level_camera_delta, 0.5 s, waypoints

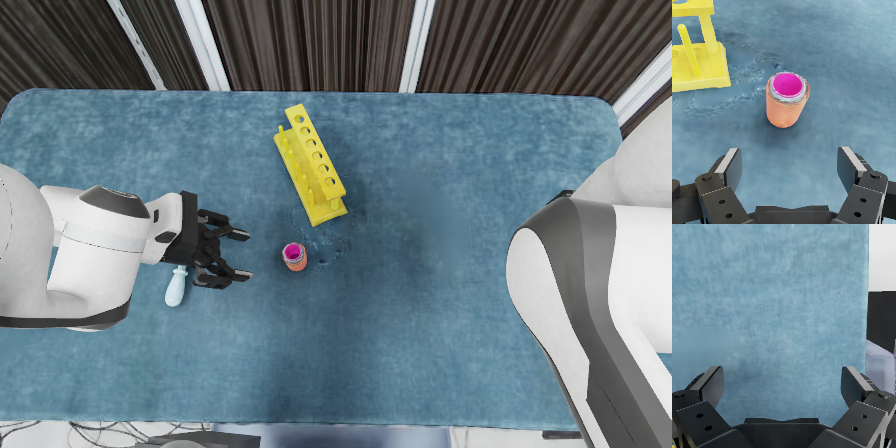R 259 549 164, 2 100 -2, -9 -1 -100, 85. L -180 771 265, 72 69 4, 16 -11 -98, 70. Camera 849, -1 92 39, 100 2 0

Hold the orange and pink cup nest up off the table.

R500500500 L523491513512515485499
